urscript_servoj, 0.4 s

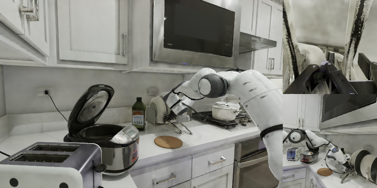R joints -10 38 -11 -89 67 166 -76, 792 -298 67, 73 -9 -68, 6 100 -7, 44. Camera -15 572 392, 80 -59 -8, -59 -81 1
servoj([-0.1728, 0.6634, -0.1904, -1.5555, 1.1754, 2.8968, -1.3285])
rq_move(128)

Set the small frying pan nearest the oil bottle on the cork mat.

servoj([-0.1867, 0.6600, -0.1753, -1.5576, 1.1943, 2.8913, -1.3562])
rq_move(255)
